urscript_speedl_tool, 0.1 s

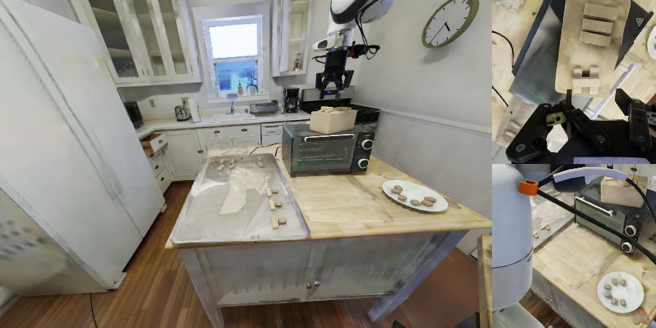R 351 78 704, 1 100 2, 52 1 -85, 66. Camera 428, -3 47 88, 100 7 0

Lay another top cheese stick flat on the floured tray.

speedl(in_tool([0.022, -0.006, -0.002, -0.04, -0.02, 0.01]), a=5)
rq_move(63)
